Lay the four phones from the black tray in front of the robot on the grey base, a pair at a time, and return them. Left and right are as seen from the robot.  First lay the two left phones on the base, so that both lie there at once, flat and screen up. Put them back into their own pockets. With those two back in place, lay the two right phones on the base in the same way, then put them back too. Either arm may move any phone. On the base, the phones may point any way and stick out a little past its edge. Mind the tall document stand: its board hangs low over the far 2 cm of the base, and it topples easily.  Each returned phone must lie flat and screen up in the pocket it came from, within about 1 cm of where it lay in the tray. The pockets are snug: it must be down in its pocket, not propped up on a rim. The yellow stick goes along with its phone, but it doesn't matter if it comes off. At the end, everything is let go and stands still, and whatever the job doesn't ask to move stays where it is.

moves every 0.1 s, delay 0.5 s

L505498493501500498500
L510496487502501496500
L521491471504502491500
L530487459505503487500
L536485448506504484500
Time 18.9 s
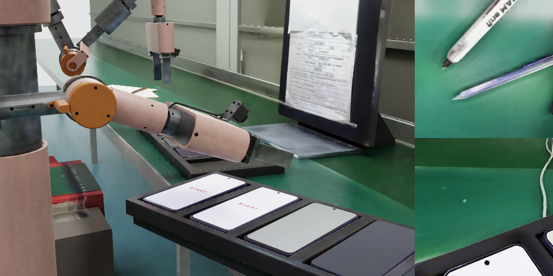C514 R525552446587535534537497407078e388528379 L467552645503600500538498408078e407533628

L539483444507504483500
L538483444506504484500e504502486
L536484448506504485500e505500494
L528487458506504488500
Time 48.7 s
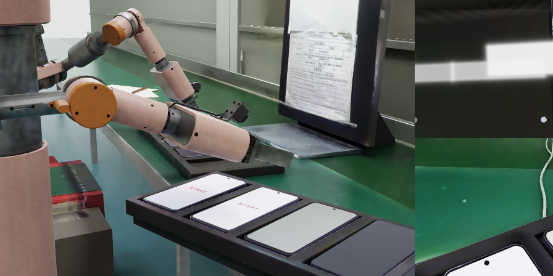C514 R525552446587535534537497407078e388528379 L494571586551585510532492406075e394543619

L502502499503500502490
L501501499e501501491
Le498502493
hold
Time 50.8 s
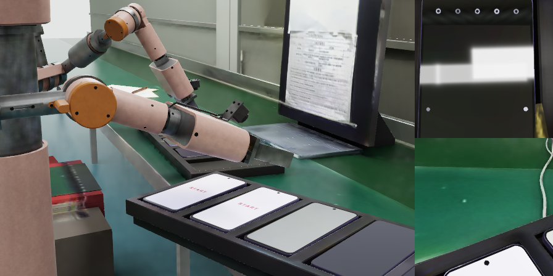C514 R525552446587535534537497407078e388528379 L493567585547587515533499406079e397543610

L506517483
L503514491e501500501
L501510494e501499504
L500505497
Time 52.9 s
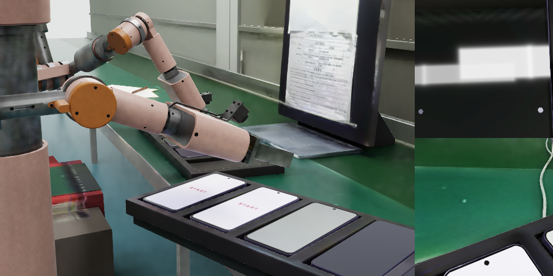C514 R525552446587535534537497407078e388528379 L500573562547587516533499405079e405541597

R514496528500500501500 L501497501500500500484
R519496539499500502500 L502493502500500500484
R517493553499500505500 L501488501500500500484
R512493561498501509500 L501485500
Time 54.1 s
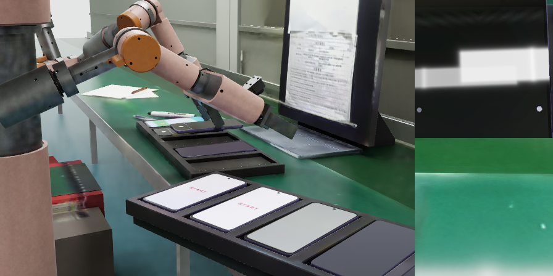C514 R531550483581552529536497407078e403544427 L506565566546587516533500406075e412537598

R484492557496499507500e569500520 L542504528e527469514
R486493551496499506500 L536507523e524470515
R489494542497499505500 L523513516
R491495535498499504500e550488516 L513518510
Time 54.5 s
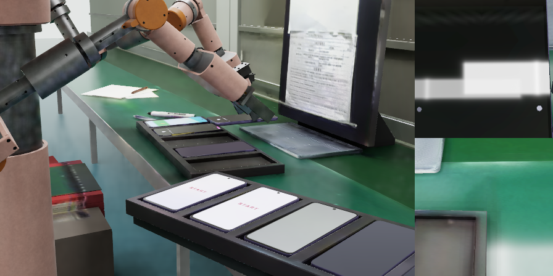C514 R523548509572565526534500406078e413543448 L528564579546587517536499407075e426526605

R494496524498499503500e540490510 L506516504
R497497515 L503511501e503495504
R499498507 L502505500e503495505
R499500502e508498501
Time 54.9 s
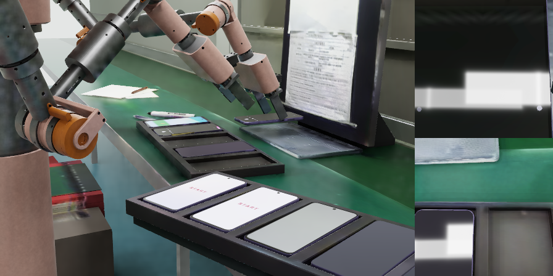C514 R517547531563574523534500406078e437542457 L544566590546587518537500407075e435515609

Re508499499
hold
hold
hold
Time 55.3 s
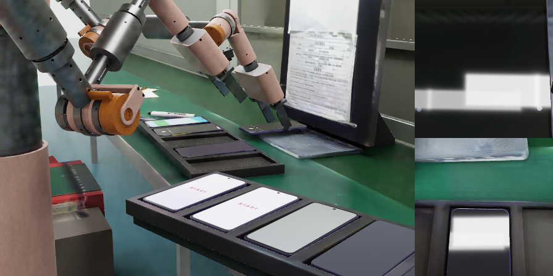C514 R514545540560576522535500406078e449539461 L546573591545587518538500407075e437514610

R498505498500500502500 L500501500
R496511496500501504500 L500503500
R493523491500501508500e512504486 L500504501
R489533487500501510500e515507478 L500503500
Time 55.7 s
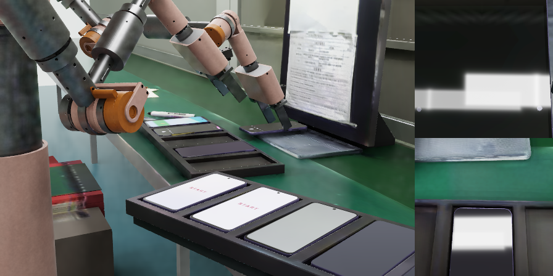C514 R514545540560576523535500406078e451539461 L546573591545587518538500407075e437513610

R491534488500501510500 L500502500500499500514
R491533493500502510500
R494528499500501506500e508503488 L500493499
R496523503e515502487 L499486499e503494507
R499515503 L498479504e502494512
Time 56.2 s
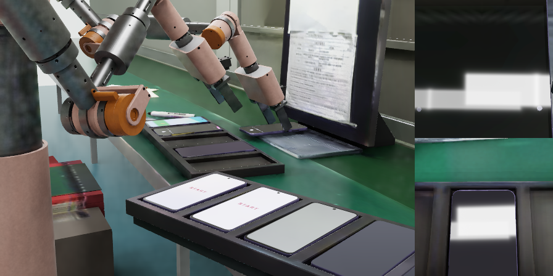C514 R511552538554581523534504406078e452540458 L546574591545587518538500407075e437513610

R499510502 L496474510
R500504501e513498495 L497479509
Re518497494 L498486506
L499494503
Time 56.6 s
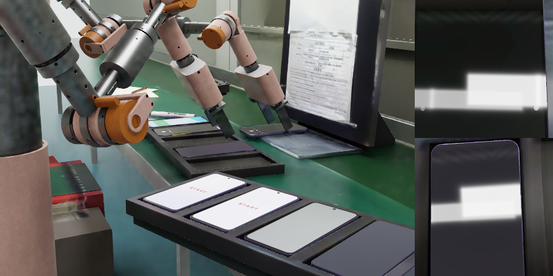C514 R508564536545586522531508405078e454542452 L547572591546587519538500408080e437513611

hold
hold
hold
R500505500
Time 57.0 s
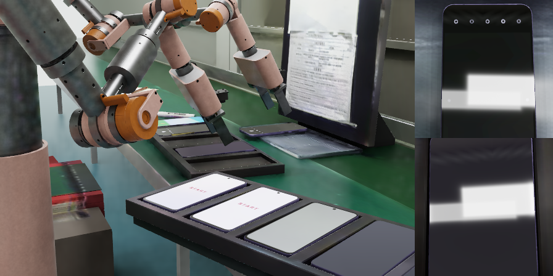C514 R507567537545586522532508405078e457542450 L546563594546587519538500408079e438511615

R500510500
R499511499
R499510499e511499492
R500507500e515498493
R501505500
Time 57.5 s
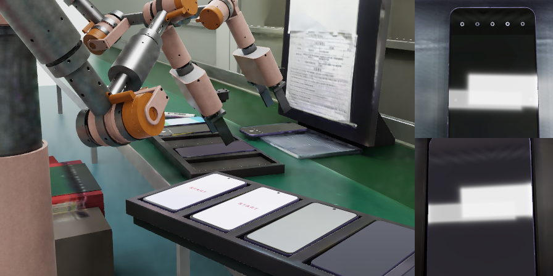C514 R508568537546586522532507406078e460542449 L545562594546587519538500408079e438511615

R500503502
R499502504499500500500
R499502503495500499500e513493508
R499503501492500498500e517490511
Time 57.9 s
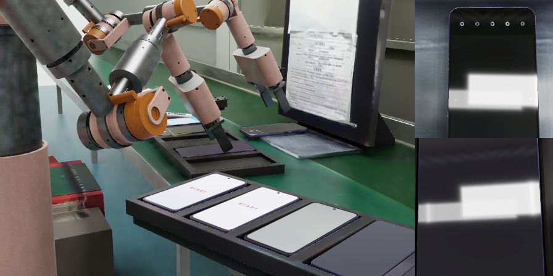C514 R507572537545587522532508405078e461542447 L545562594546587519538500408079e438511615

R499502501495499498500
hold
hold
hold
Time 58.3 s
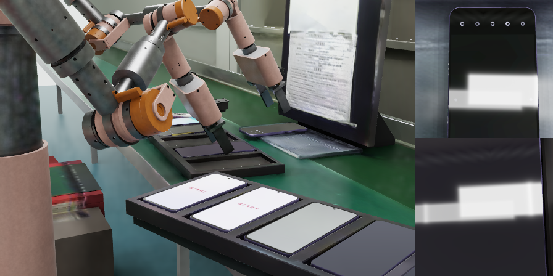C514 R508573537546587520532505405078e463541447 L545562594546587519538500408079e438511615

hold
R500500500500500500479
R500500500500500500479
R500500500500500500483
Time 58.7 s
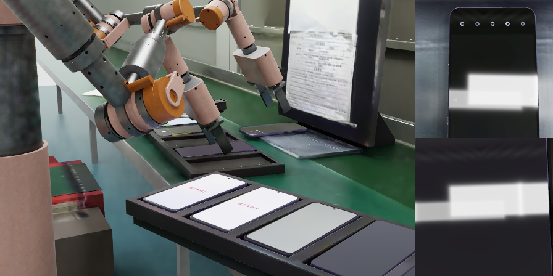C514 R507573538547587516532500405078e467539450 L545562594546587519538500408079e438511615

R500500500500500500483
R500500500500500500483
R501496501
R502493502
R502488501
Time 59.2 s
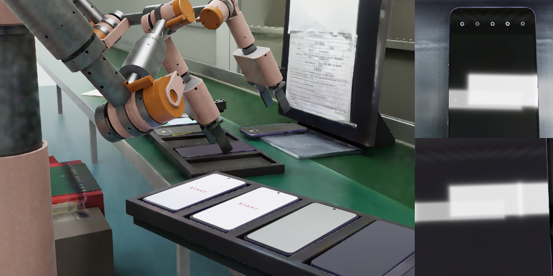C514 R507573538547587516532500405075e467539450 L545562594546587519538500408079e438511615

R501485501e513493503
R513480504e522488505
R527475506
R548482510501499500490
R561493514
R567498514500499500490
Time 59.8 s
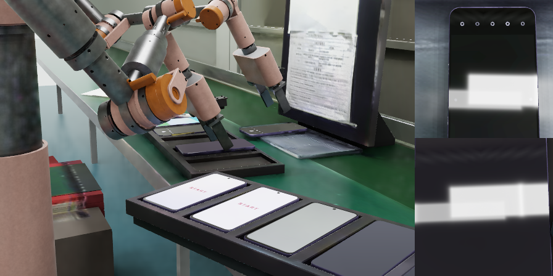C514 R507571538547587515532499405075e469537451 L545562594546587519538500408079e438511615

R567498515
R563498514500499499490
R559499513
R549504512500499500490
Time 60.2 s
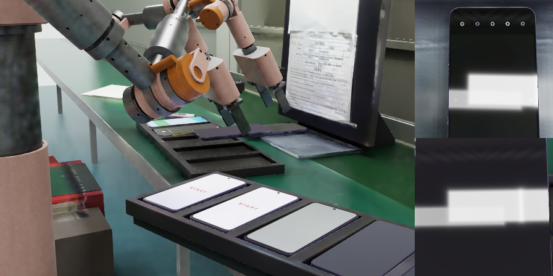C514 R520564542546587517534500406075e478531454 L545562594546587519538500408079e438511615

R542507510
R526514506
R514518504
R506516503
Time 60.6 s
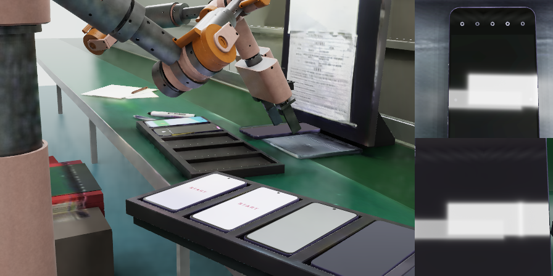C514 R547564547546587517536499407075e488522459 L545562594546587519538500408079e438511615

R503512501
R501506501
hold
hold
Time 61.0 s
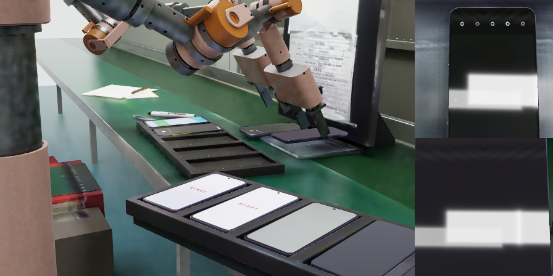C514 R561569551546587517536499407075e493515463 L545562594546587519538500408079e438511615

hold
hold
R500501500 L500506498
R500503500 L501513496
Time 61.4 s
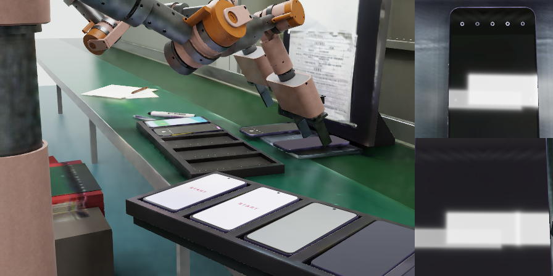C514 R562573551546587517536500407075e492515464 L545562594546587519538500408079e438511615

R500503500 L501518495500501500500
R500503500 L501520494
R500502500500500500514 L501516496
L500510497
R500493500 L500504498
R500486500
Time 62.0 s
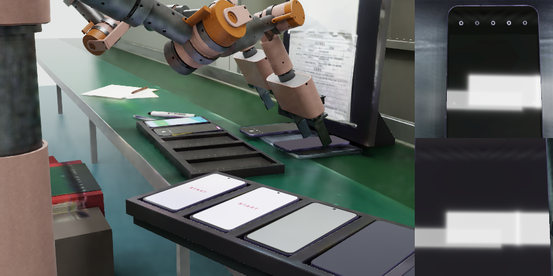C514 R562573551546587518536500407075e492515464 L546565594546587519538500407079e438511615

R502479495
R504474490
R505479491
R503486494
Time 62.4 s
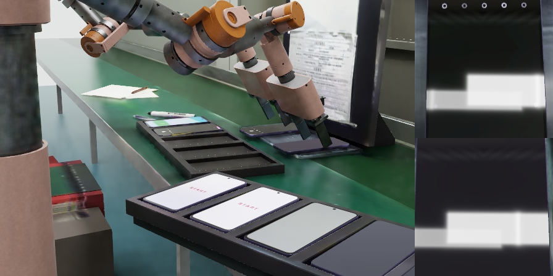C514 R562573552546587518537500407079e492515464 L546570593546587519537500407079e437512613

R501494497
hold
hold
hold
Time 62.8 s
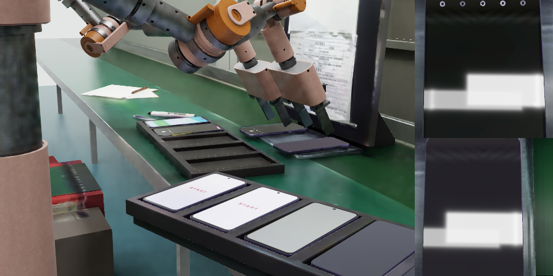C514 R563565550546587518537499407078e494514463 L546571592546587519537500407079e437513613

L499503500
L499507500
L499507499
L500506499
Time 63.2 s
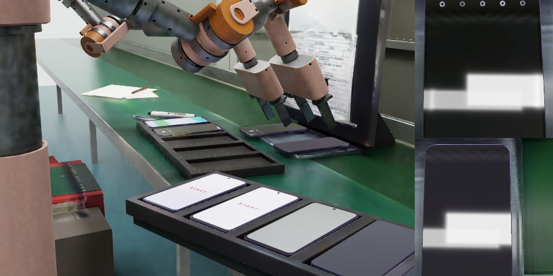C514 R563562549546587518537499407078e495514462 L546571592546587518537500407079e437513613

L500504498
L500504499
L501503499
L501503499
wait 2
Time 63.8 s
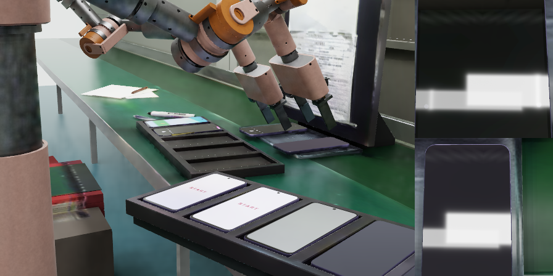C514 R563562549546587518537499407078e495514462 L546573592546587519537500407079e437513612

hold
hold
L500500500500500500479
L500500500500500500479
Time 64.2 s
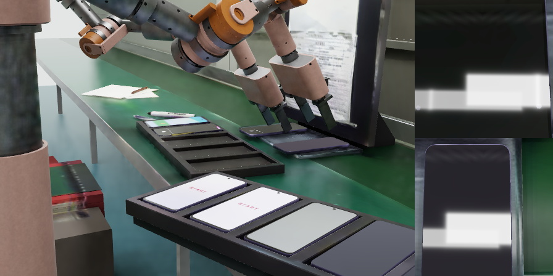C514 R563562549546587518537499407078e495514462 L546574592546587519537500407079e437513612

L499500500500500500484
L500500500500500500484
L500500500500500500484
L500492500
L500484500
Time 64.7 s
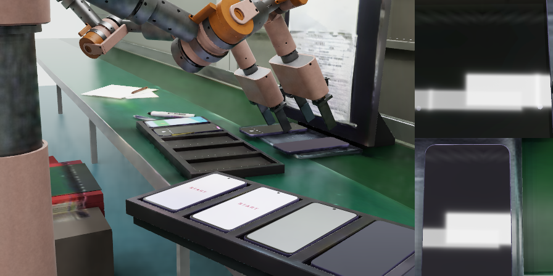C514 R563562549546587518537499407078e495514462 L546574592546587519537500407075e437513612

L492476495
L485468491
L467478479499501499490
L453489468497502498490
L445499463497503498490
L445499464497503497490
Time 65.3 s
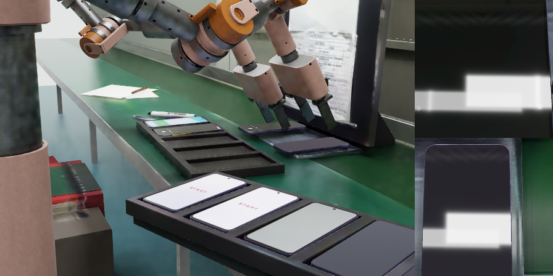C514 R563562549546587518537499407078e495514462 L545571591545587518538500407075e436514612

L449500466497503498490e465534485
L452501468497502498490e465532479
L459502471497501498490
L464503475
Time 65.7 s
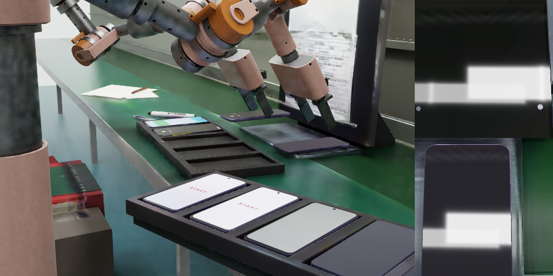C514 R563562549546587518537499407078e495514462 L531563581547587516536497407075e430520614

L475508482e477517483
L483512488e477516482
L491513494
L497510498
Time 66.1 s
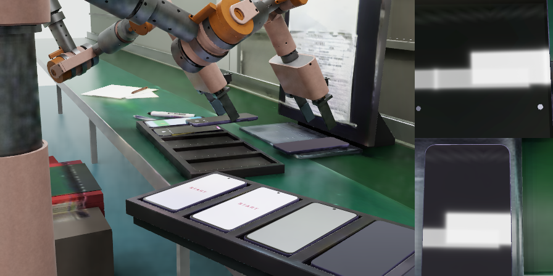C514 R563562549546587518537499407078e495514462 L510563569550586512534493406075e417533610

L500505500
Le495503495
Le495503495
hold
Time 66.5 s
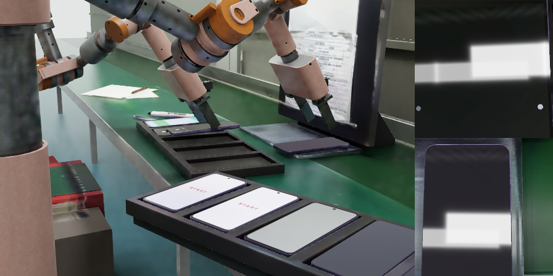C514 R563562549546587518537499407078e495514462 L501567562551586511533493406075e409539605

hold
hold
hold
L500503501
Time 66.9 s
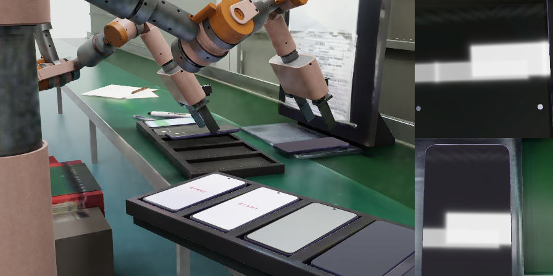C514 R563562549546587518537499407078e495514462 L501569562551585511533493406075e407540604

L500505501
L497506502
L495505502e490505493
L496504502502500502490e493504489
L497504501503500503490
L500503499504500503490
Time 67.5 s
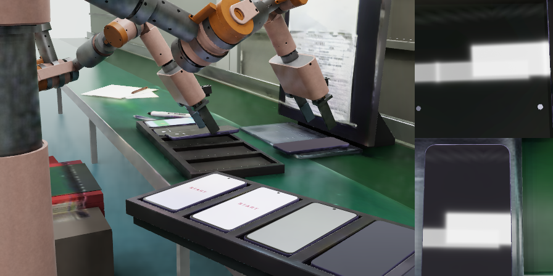C514 R563562549546587518537499407078e495514462 L501569562551585511533492406075e406540603

L501504499504500503490
L502503498503500502490
L501503499e499501491
Le497502493
